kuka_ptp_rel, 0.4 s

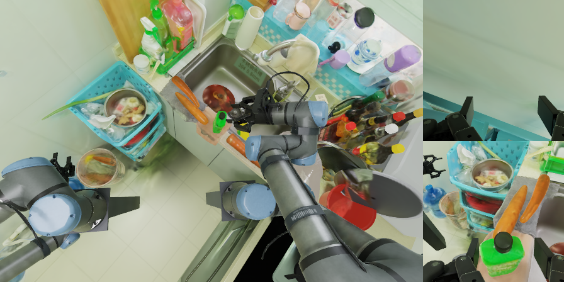R joints -90 -69 -149 -30 134 -59, 324 -252 1032, 27 69 -67, 93 -37 -1, 61. L joints 39 -179 -137 -34 36 60, 264 531 624, 99 6 -11, 8 35 93, 71. Camera 34 -57 1748, 25 -15 -96, -6 -99 14

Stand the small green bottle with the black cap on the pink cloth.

R: PTP_REL {A1 -1.41, A2 2.21, A3 1.73, A4 -5.24, A5 0.54, A6 -1.83}
R: GRIP(59.7)
L: GRIP(70.4)
